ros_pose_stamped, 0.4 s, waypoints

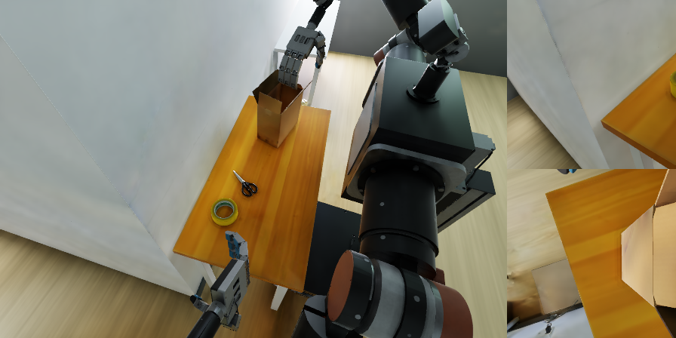R 344 -513 285, -16 -38 -91, -71 -59 37, 119, tips -101 -41 148, -151 -183 138, -120 -198 137, -91 -216 134. L 390 473 164, 94 -1 -34, -1 -100 2, 144, tips -104 36 147, -157 205 127, -127 221 127, -94 233 127. Camera 194 601 942, 22 -57 -79, -93 -36 0
right_pose: {position: {x: 0.3441, y: -0.5126, z: 0.2853}, orientation: {x: 0.893, y: -0.398, z: 0.003, w: 0.210}}
right_gripper: {position: 0.1188}
right_thumb: {thumb_x: -0.1014, thumb_y: -0.0407, thumb_z: 0.1477}
right_index: {index_x: -0.1506, index_y: -0.1832, index_z: 0.1375}
right_middle: {middle_x: -0.1196, middle_y: -0.1978, middle_z: 0.1366}
right_ring: {ring_x: -0.0914, ring_y: -0.2160, ring_z: 0.1339}
left_pose: {position: {x: 0.3896, y: 0.4734, z: 0.1638}, orientation: {x: 0.818, y: 0.001, z: 0.575, w: 0.009}}
left_gripper: {position: 0.1438}
left_thumb: {thumb_x: -0.1044, thumb_y: 0.0355, thumb_z: 0.1472}
left_index: {index_x: -0.1571, index_y: 0.2049, index_z: 0.1271}
left_middle: {middle_x: -0.1266, middle_y: 0.2211, middle_z: 0.1265}
left_ring: {ring_x: -0.0938, ring_y: 0.2331, ring_z: 0.1275}

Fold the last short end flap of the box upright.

right_pose: {position: {x: 0.3416, y: -0.5302, z: 0.2983}, orientation: {x: 0.893, y: -0.399, z: 0.004, w: 0.210}}
right_gripper: {position: 0.1206}
right_thumb: {thumb_x: -0.1014, thumb_y: -0.0409, thumb_z: 0.1477}
right_index: {index_x: -0.1500, index_y: -0.1825, index_z: 0.1378}
right_middle: {middle_x: -0.1192, middle_y: -0.1972, middle_z: 0.1368}
left_index: {index_x: -0.1572, index_y: 0.2050, index_z: 0.1270}
left_middle: {middle_x: -0.1268, middle_y: 0.2215, middle_z: 0.1263}
left_ring: {ring_x: -0.0941, ring_y: 0.2336, ring_z: 0.1272}
